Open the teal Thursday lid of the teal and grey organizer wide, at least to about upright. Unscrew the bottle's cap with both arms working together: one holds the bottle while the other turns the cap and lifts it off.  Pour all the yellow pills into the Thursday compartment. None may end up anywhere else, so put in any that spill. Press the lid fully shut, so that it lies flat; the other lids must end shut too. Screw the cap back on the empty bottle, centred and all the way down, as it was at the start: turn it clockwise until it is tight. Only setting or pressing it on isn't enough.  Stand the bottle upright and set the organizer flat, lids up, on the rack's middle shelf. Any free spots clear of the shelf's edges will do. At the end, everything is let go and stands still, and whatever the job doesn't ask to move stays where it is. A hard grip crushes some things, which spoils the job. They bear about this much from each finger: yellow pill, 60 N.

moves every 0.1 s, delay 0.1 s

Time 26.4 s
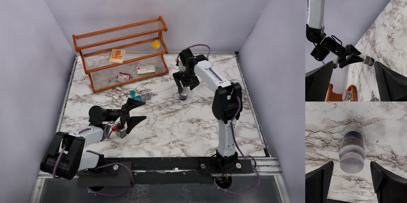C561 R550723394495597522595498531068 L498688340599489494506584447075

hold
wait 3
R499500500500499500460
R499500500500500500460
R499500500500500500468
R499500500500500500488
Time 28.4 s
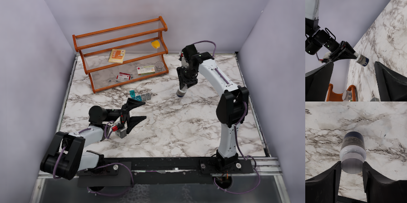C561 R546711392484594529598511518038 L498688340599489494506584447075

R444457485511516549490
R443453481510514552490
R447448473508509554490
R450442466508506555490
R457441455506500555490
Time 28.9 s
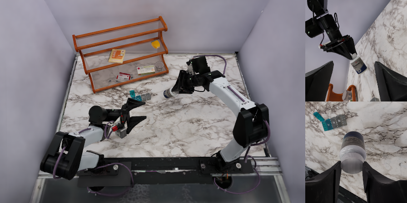C561 R534702381449575543582557499038 L498688340599489494506584447075

R463441445504496554490
R472444434502490552490
R479447426501486549490
R487455426501483543490
R493461428502481537490
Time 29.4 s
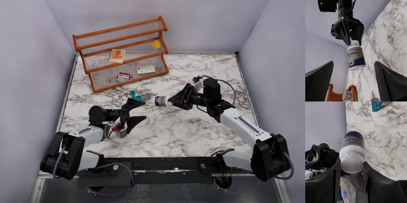C561 R528692358418537543540592496038 L498688340599489494506584447075

R496468444503483528490
R498474456503485520490
R497478473504489513490
R497484483504492508490
R497490489503494505490
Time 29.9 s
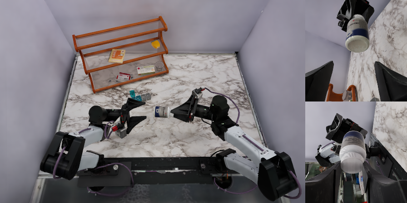C561 R528685342406513532513599498038 L498688340599489494506584447075

R497494491503495503490
R498496492502495502490
R498497492502496502490
R498498493502496502490
R499499495502498501490
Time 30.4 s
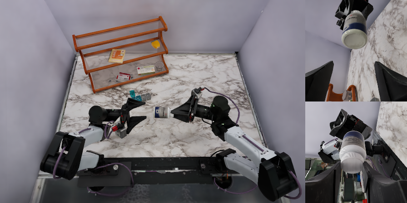C561 R527683340405510529511599500038 L498688340599489494506584447075

R499498498
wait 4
L501500500
L502500500
L507499500
L511499500
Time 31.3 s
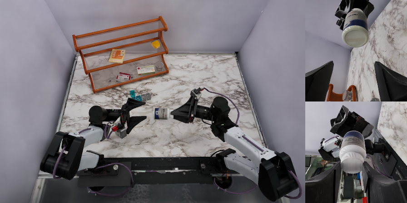C561 R527683339404509528510600502038 L499688340599489494506585447075

L517498501
L521498503500497500500
L527499504499496500500
L530499506499495500500
L521501508498494500500
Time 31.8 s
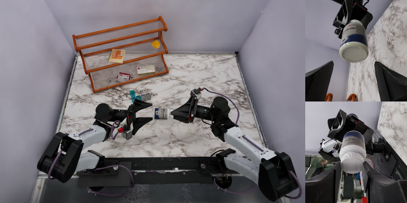C561 R527683339404509528510600502038 L507687337599489489504586448075

L519503510498493500500
L517505510497493501500
L519504508498495501500
L515502507499496501500
L512502508499496501500
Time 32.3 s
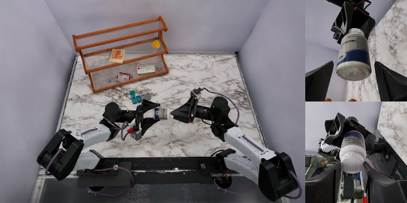C561 R527683339404509528510600501038 L515686337599488491505585448075

L510503507499496501500
L511502505499497500500
L510502504499497500500
L508502505499497500500
L508500504
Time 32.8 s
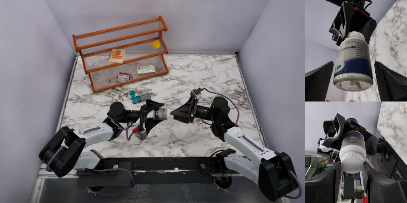C561 R527683339404509528510600501038 L519687338599489493506585447075

L509500504
L507501504
L504501504
L501501505
L501501504
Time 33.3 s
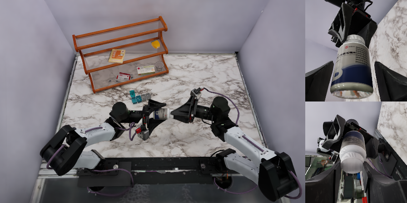C561 R527683339404509528510600501038 L521687338599489494506585447075

L501500504
L501500504
L501500503
L501501502
hold
hold
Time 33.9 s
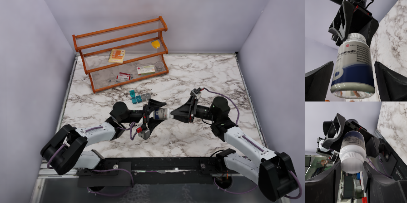C561 R527683339404509528510600502038 L522687339599489495507585447075

hold
hold
L500499499500500500460
L500499499500500500460
L500499499500500500471
